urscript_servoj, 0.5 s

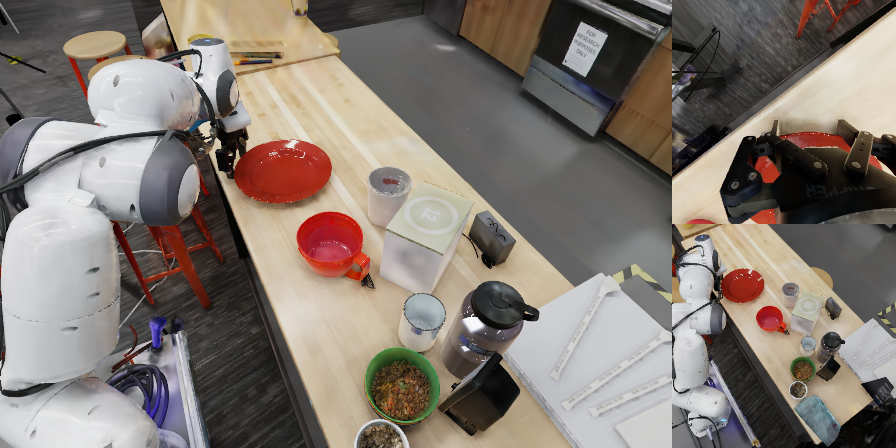R joints 37 29 23 -92 -14 118 102, 373 565 4, -1 -2 -100, 60 80 -2, 88. Camera 250 -289 697, 29 60 -75, 90 -44 0
servoj([0.6513, 0.5028, 0.4084, -1.6020, -0.2367, 2.0542, 1.7747])
rq_move(0)

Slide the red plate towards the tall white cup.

servoj([0.5789, 0.4834, 0.3948, -1.6242, -0.2221, 2.0790, 1.6559])
